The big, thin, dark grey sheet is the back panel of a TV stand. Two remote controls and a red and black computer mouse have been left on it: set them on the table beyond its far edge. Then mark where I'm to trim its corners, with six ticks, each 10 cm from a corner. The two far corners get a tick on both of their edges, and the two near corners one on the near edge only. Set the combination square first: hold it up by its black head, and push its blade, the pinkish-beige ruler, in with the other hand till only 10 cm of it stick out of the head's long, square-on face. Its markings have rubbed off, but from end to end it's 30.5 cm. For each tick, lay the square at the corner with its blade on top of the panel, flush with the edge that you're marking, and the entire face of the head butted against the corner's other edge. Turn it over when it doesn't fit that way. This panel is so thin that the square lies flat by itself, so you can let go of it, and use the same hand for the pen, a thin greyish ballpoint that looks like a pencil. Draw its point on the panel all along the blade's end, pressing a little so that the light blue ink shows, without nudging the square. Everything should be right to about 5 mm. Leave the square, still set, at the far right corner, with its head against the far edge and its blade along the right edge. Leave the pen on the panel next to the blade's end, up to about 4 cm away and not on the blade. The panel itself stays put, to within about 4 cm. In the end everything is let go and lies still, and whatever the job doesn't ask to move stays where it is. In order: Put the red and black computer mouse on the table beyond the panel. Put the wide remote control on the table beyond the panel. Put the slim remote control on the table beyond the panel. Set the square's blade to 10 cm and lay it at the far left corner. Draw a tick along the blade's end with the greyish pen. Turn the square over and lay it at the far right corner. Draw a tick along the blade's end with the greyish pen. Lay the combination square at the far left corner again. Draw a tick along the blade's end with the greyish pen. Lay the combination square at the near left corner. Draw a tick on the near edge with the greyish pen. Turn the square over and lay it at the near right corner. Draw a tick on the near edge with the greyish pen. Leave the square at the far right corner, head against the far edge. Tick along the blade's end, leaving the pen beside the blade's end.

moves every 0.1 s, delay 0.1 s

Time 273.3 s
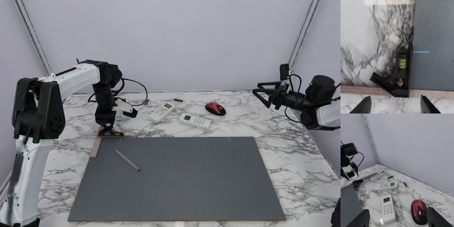C541 R578610414418498557555521581067 L440647404497600506501506400057

L505514495494501495500
L504514494494501495500
L504514494494501495500
L504513495495501496500
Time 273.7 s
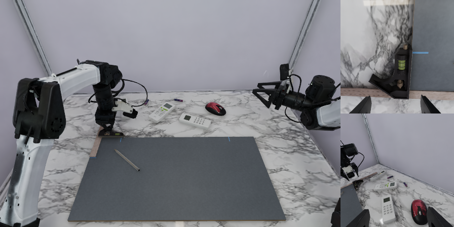C541 R578610414418498557555521581067 L440648404498600504500504400057

L503511495496500497500
L503506497497500498500
L502502498
hold
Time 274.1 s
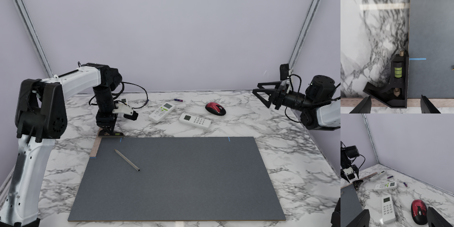C541 R578610414418498557555521581067 L441650403501600501500501400057

hold
L499498501
L499498501
L499498501
L499498501
L499498501
L499498501
L499498501
L500502501
L500505501
L500511501501501501500
L500515501
L500518499
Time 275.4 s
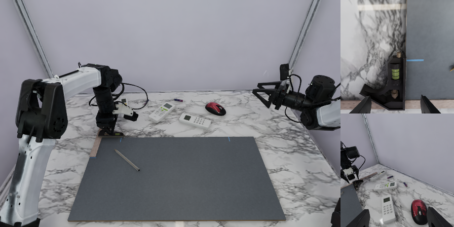C541 R578610414418498557555521581067 L441651402501600499500499400057

L500518500
L501517501
L501516502
L501516501
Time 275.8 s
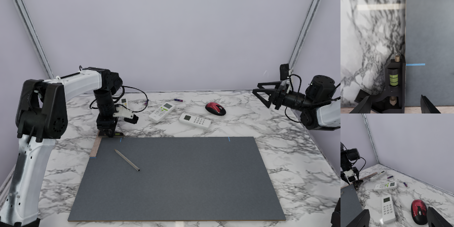C541 R578610414418498557555521581067 L441654402501600499500499400057

L500516500
L500517499
L500515499
L500513499
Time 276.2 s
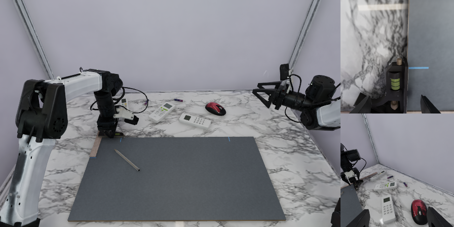C541 R578610414418498557555521581067 L441656402501600500500500400057

L500512499
L500511499
L500511498
L500511498
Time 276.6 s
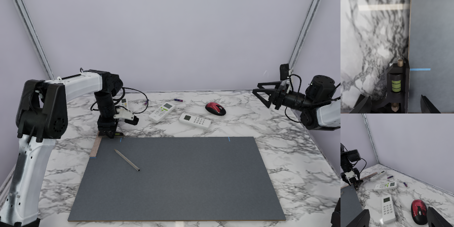C541 R578610414418498557555521581067 L441656403501600500500500400057

L500510498
L500506499
L501502500
L502499500
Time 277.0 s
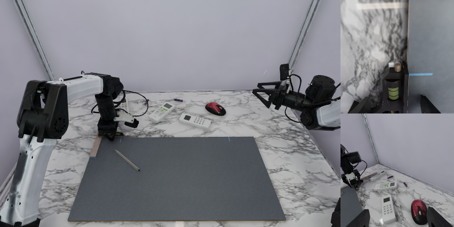C541 R578610414418498557555521581067 L441659402500600499500499400057

L502498500
L501499500
L501498500
L500498500
L501499500
L500498500
hold
L500499500500500500460
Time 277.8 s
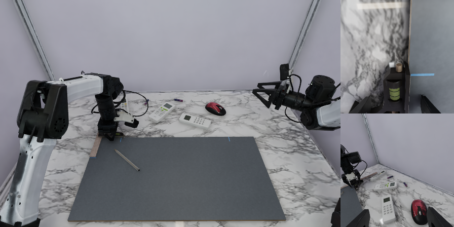C541 R578610414418498557555521581067 L441659402500600500500500400057

L500499500500500500460
L501496502500500500460
L500494503500500500472
L500488505500500500472
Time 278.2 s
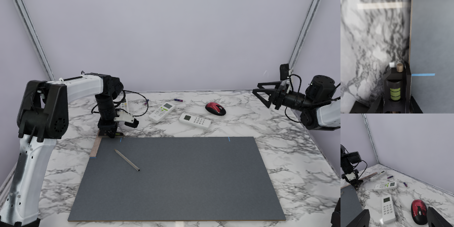C541 R578610414418498557555521581067 L441659403500600500499500400029

L500482507501500499472
L501478506
L502475506
L501466505503499499490
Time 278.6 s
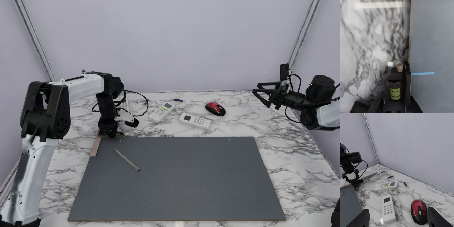C541 R578610414418498557555521581067 L441659403499600497499497400029

L500457503503498499490
L497447495504491499490
L493442486504485499490
L489446475505478499490
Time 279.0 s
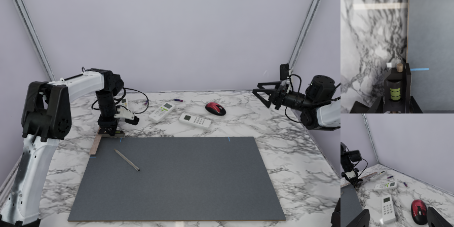C541 R578610414418498557555521581067 L441656402500600495501495400029

L485445466506473499490
L483448463508470499490
L484454469511468499490
L484464473512467499490
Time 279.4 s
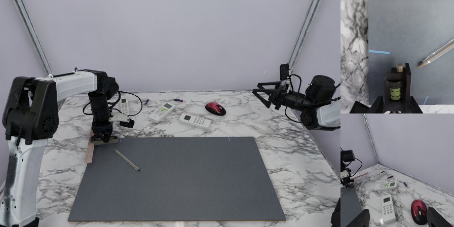C541 R578610414418498557555521581067 L437651386500599490524490403029

L483471474512466499490
L482475473511465499490
L482476473511465500490
L483476474511465500490
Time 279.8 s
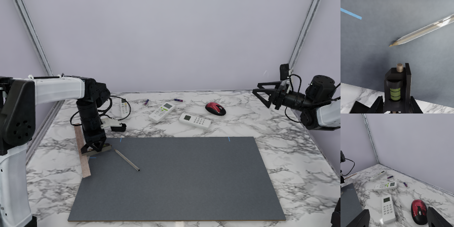C541 R578610414418498557555521581067 L432650374500600491549492413029

L483477473510465500490
L482480472509465500490
L481482470508465500490
L481484468508465500490
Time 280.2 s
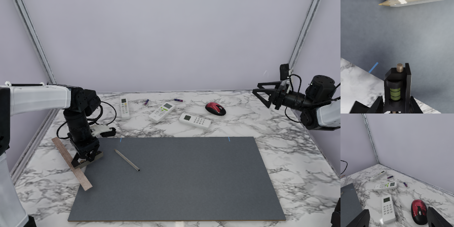C541 R578610414418498557555521581067 L428649362501600494572495430029

L482486467507465500490
L482487467507466500490
L482488467506466501490
L483492468506466501490
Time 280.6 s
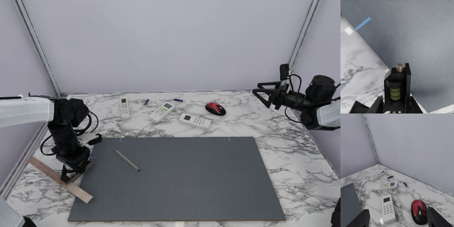C541 R578610414418498557555521581067 L424648351501600496587497450029

L483496467505467501490
L484503471504468501490
L485508477504471501490
L488509484504474501490
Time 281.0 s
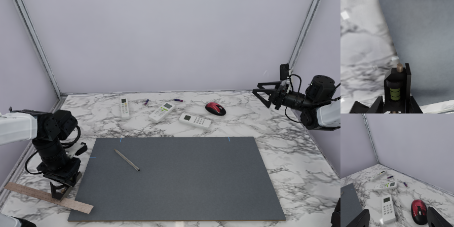C541 R578610414418498557555521581067 L420650338501600497597498478029

L492504494504481501490
L494503499505485501490
L494503503505488501490
L494505501505489501490
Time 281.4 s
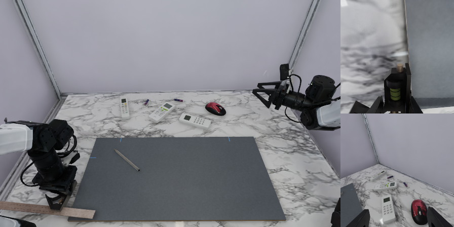C541 R578610414418498557555521581067 L419654334501600498599498490029

L494505499503490501490
L494503500503491501490
L495500502504493501490
L495500503504494501490
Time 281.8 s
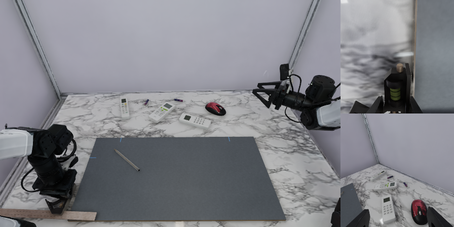C541 R578610414418498557555521581067 L418657333501600498600499495029

L496501503503495501490
L496502503503495501490
L496500504503495501490
L496499503502495501490
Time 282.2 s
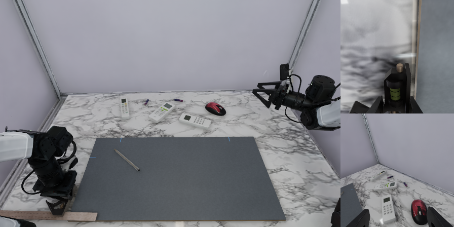C541 R578610414418498557555521581067 L418659333502600500600498496029

L496498503502496501490
L496497502501496501490
L496497502501496501490
L496497501501496502490
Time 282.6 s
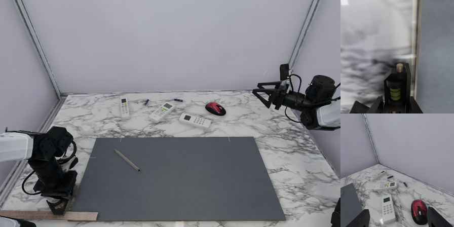C541 R578610414418498557555521581067 L418659334502600501600498497029

L496497501501496502490
L497497501501497501490
L498497501
L499497500
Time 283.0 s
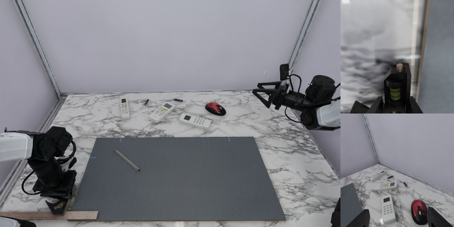C541 R578610414418498557555521581067 L417659334501600501600499500029

L499497500
hold
hold
hold
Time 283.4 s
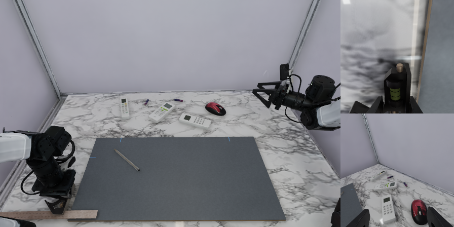C541 R578610414418498557555521581067 L417658334501600502600499501029

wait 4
L502500501
L504500501500501500490
L507501501
L510502501
L509502501
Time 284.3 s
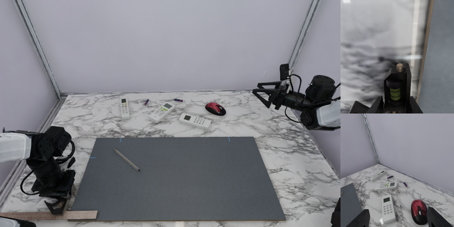C541 R578610414418498557555521581067 L417658333500600501600500501029

L509502501
L509502502
L509502502
L509502502
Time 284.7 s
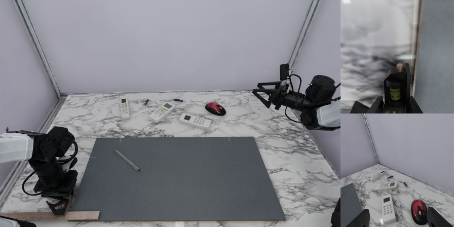C541 R578610414418498557555521581067 L419658333500600501600500500029

L507502503
L505502503
L504501503
L504501504
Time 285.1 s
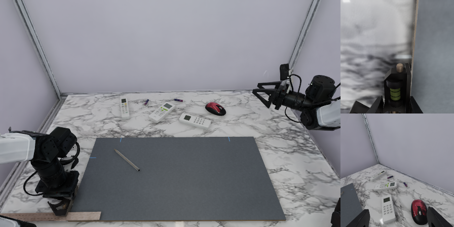C541 R578610414418498557555521581067 L420658333500600501600500501029

L504501504
L504501504
L504500504
L503499505
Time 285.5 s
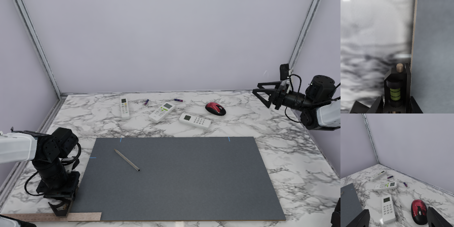C541 R578610414418498557555521581067 L420659333500600500600500500029

L502499504
L501499502
hold
hold
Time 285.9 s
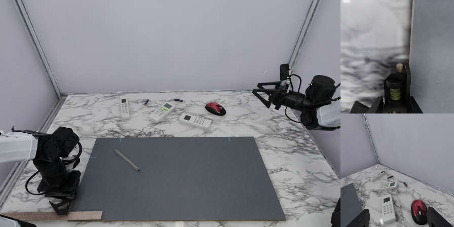C541 R578610414418498557555521581067 L420659333500600501600500501029

hold
L501500501500501500530
L501500501500501500530
L501491502501500500528
L500486496500499501500
L504478499504495503482
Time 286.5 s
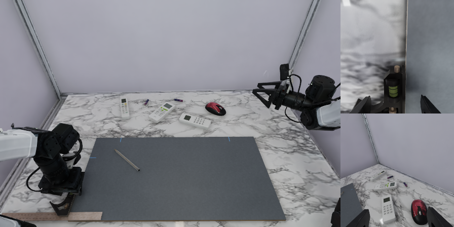C541 R578610414418498557555521581067 L421656336501600504600499500057

L508472504508491505482
L512478510511486507488
L512486514512482509500
L512497519513479510500
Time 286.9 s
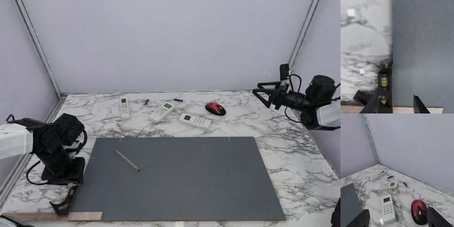C541 R578610414418498557555521581067 L427646340497599516600502506040

L513502525515477511500
L514505531518476510500
L515503535521476510500
L515501538523476509500
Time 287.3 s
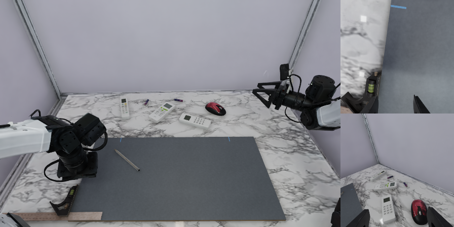C541 R578610414418498557555521581067 L434646347485595527597509523040

L515500539524476510500
L515500539525477510500
L514500538525477510500
L513500537525478510500
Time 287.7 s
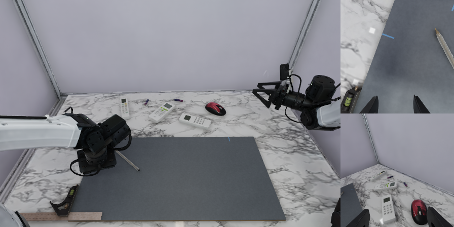C541 R578610414418498557555521581067 L442646356473588539591511540040

L512498536525478511500
L511498534525479511500
L508498530522480512500
L500498520517484511500
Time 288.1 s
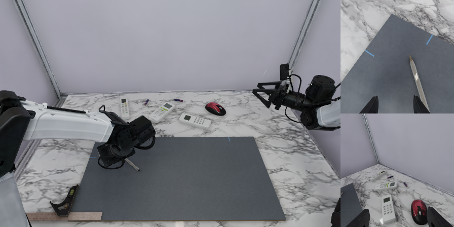C541 R578610414418498557555521581067 L452646369458575552580504559040

L495500514514486511500
L491503509512489511500
L492505508510490512500
L492506506508492511500
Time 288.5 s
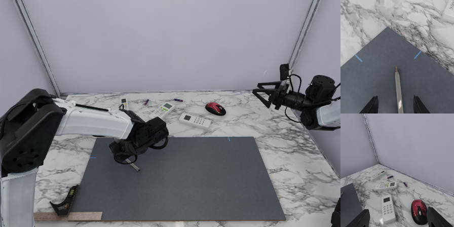C541 R578610414418498557555521581067 L455647374449567555572498569040

L491505504507494511500
L490505501505495510500
L489506500504497510500
L489509500503497509500
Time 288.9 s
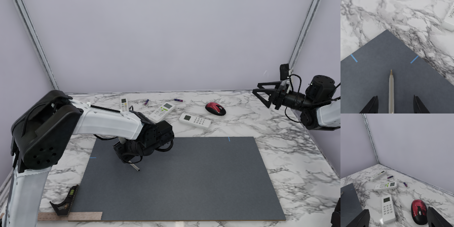C541 R578610414418498557555521581067 L456648376445563555569496573040

L489510499502498509500
L489508499502499509500
L489505498501500509500
L489503498501500508500
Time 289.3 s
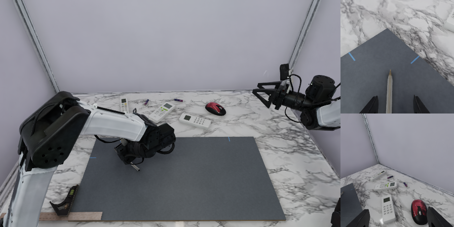C541 R578610414418498557555521581067 L456650377443561555567496574040

L489502497500500508500
L489502497500500508500
L490502497500501508500
L490503497500501508500
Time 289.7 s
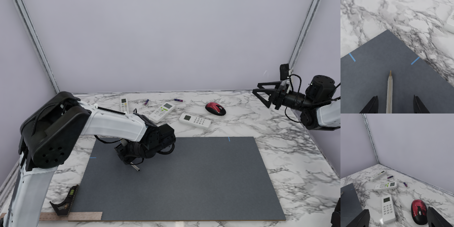C541 R578610414418498557555521581067 L456650377442559555567496574040

L492503497499501506500
L493503497499500505500
L495503496498500503500
L497502497
